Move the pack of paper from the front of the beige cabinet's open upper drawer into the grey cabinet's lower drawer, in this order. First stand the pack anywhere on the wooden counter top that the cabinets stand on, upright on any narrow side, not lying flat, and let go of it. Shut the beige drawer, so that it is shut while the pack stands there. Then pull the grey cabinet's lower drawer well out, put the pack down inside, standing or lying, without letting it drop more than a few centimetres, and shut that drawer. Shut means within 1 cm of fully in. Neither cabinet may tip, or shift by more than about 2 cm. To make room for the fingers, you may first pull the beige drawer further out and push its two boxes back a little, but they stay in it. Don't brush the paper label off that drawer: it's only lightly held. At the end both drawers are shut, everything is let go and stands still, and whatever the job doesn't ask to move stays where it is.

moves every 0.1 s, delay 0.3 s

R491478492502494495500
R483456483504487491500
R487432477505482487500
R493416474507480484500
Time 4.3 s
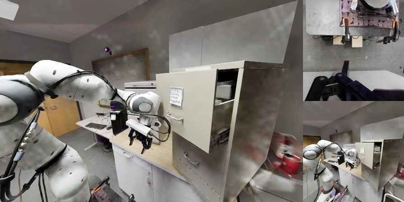C514 R469605379464592487419476554087e399508321

R504410474508479483500
R512410476508479483500
R519412478506479484500
R522414481505480485500
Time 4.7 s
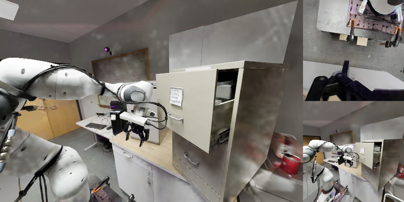C514 R467589374476596486410483539087e391512313

R526415484504481486495
R528415487503481487495
R531415488503482487491
R533415490503483488495
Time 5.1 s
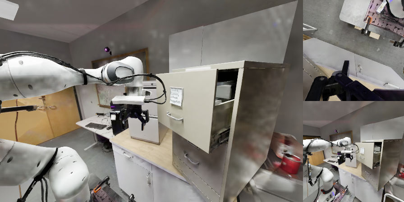C514 R473564368496600491402498520087e384517304

R536415491503484489490
R539416492502485489494
R541416494501485490487
R542416496501486490492
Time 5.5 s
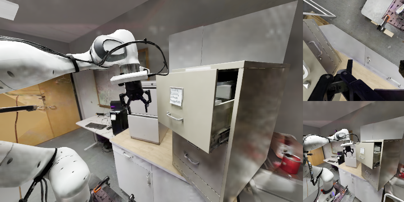C514 R481540365512599497401512503077e385517303

R543416497501486490486
R544415498501486490493
R547417498501486489488
R550418498501486488494
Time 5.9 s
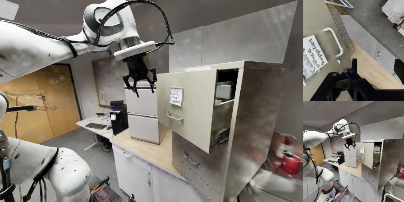C514 R492517362525597505404525490063e391514306

R559428501501485488490
R566437504502484488495
R576460509502485488494
R584478512501486487500
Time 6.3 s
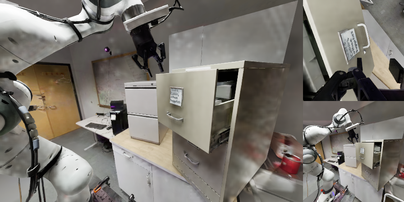C514 R505495360536592513410538478049e401510314

R586496514500487487500
R586507514499488488500
R560505510499492491500
R535499505498496493500
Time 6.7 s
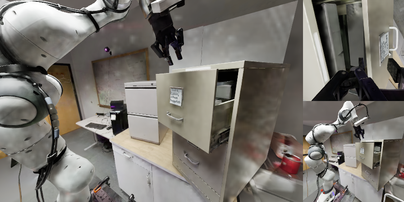C514 R526487361542588523419548467044e413508324

R514491504498498495500
R504487504499498496500
R502488501500499497500
R502491500
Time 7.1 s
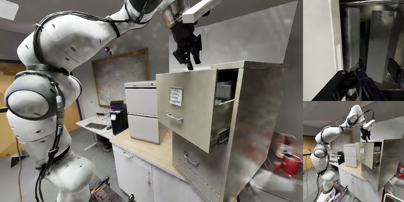C514 R544491363546585526424553461044e420508331

R502494501
R501497501
hold
hold
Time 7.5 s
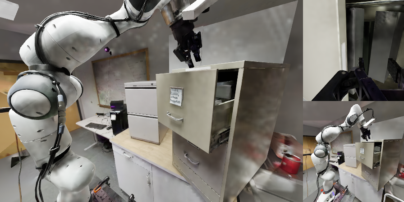C514 R544488363548584526426555460044e420508332

hold
hold
hold
hold
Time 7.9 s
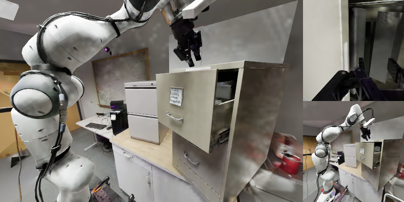C514 R545488364549583526427555460044e421508333

R501517502499499504500
R504534505497499507500
R497543501496499510500
R489546496495500511500
R477536486495500510500
R465525480496500509500
R450516473497500509500
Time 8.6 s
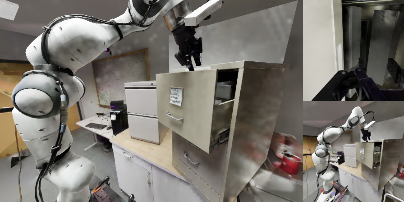C514 R546495364544587524424550459044e421508333

R436516465497500511500
R423517457497499514500
R415518452496499516500
R414517451496499516500
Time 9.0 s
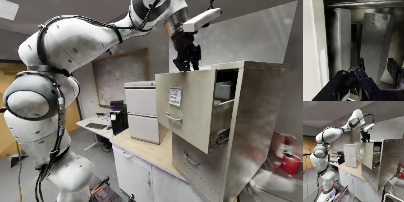C514 R542500361541590518422544456043e418508330

R417516452495500516500
R421515454494500515500
R425513456493501514500
R443512466493501511500
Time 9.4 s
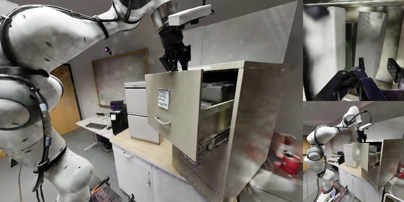C514 R526501353531594516418535455043e412509321

R460510475495502507500
R474509482496502505500
R483508488497502503500
R486508490496502502500
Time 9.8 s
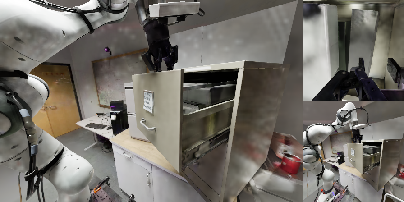C514 R510502344521597514416525453043e407510315

R487508490496502502500
R487508490497502502500
R487508490497502502500
R487508490497502502500
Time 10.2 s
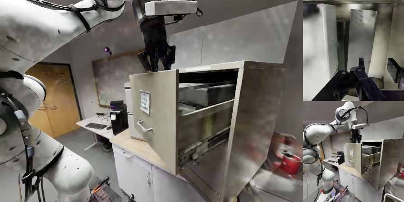C514 R508503343520597513415524452043e406510314

R502506502496503503500
R518504514495505503500
R532504525494506504500
R544503536493507504500
R535514533496505507500
R522524525498503510500
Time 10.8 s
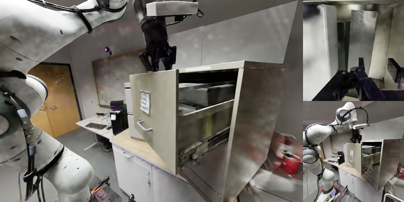C514 R510504344519597512415522453043e408510316

R509533515501500512507
R501537507504499513507
R505532506504499510519
R510528508504499507513
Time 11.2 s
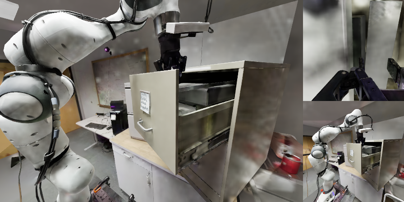C514 R520510354511599510411514456045e417508329

R516524511502499504524
R523521514501500501515
R523518510499500500514
R522515505499500499505
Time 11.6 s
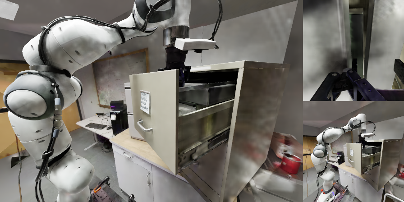C514 R521519356501599514410507456064e420508332

R510512491
R499509478499501499500
R489508467499501500500
R480509461
